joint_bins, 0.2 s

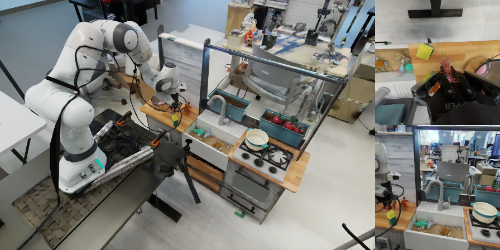R joints 10 51 -6 -107 18 160 -11, 608 31 229, 3 2 -100, -1 100 2, 24. Camera -171 -677 1152, 56 42 -71, 60 -80 0

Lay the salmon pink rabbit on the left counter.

126 135 131 132 129 132 126 1
